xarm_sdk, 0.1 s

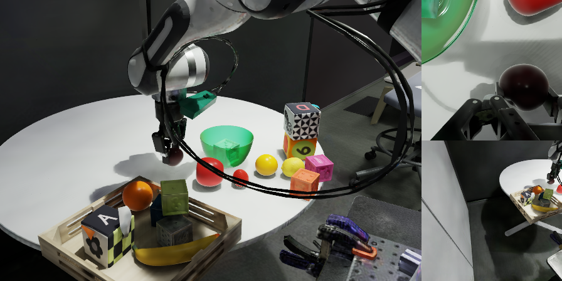R 670 -260 50, 0 1 -100, -7 100 1, 47. Camera 102 525 570, 44 -78 -44, -87 -49 0
arm.set_servo_cartesian([670.3, -259.9, 50.0, 179.3, -0.2, -176.2])
arm.set_gripper_position(456)

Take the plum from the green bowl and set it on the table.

arm.set_servo_cartesian([677.1, -265.1, 33.6, 179.8, -0.2, -177.3])
arm.set_gripper_position(72)
